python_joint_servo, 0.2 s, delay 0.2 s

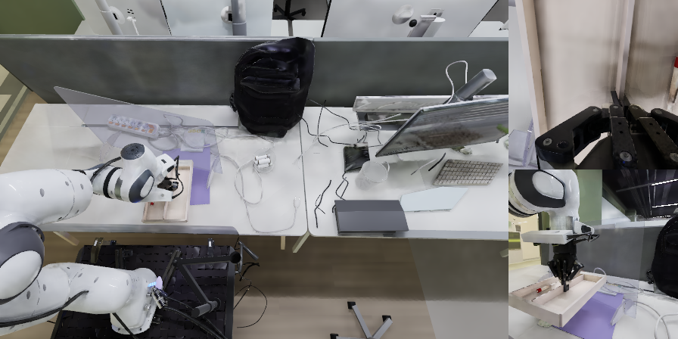R joints -7 -7 -6 -160 1 152 -17, 366 -83 150, -2 2 -100, -4 100 2, 5. Camera 5 -464 1106, 44 1 -90, 1 -100 -1
arm.servo_j([-0.116, -0.127, -0.113, -2.790, 0.019, 2.652, -0.293])
arm.gripper.move(0.005)

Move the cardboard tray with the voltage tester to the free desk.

arm.servo_j([-0.031, -0.162, 0.001, -2.820, 0.027, 2.674, -0.085])
arm.gripper.move(0.000)
